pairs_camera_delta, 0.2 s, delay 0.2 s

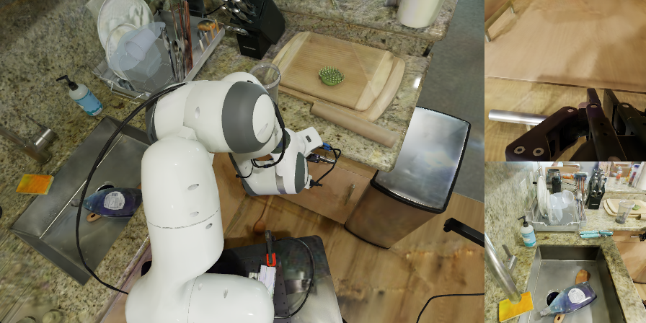R 231 -16 1039, 41 11 91, -86 -28 42, 13. Camera 983, -15 -47 -87

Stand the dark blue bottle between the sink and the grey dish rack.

position x=-77 y=+5 z=-70 rotation rx=-10.5 ry=-5.5 rz=+1.4 grip=+33
